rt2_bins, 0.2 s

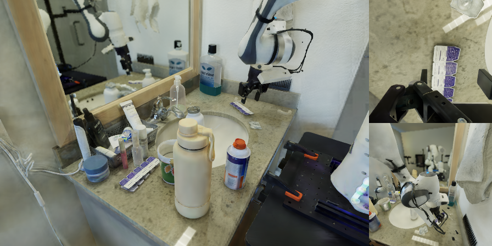R 437 -275 72, 15 -8 -98, 50 87 0, 68. Camera 112 617 495, 53 -68 -51, -79 -61 -1

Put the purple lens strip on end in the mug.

0 126 129 123 128 128 126 57
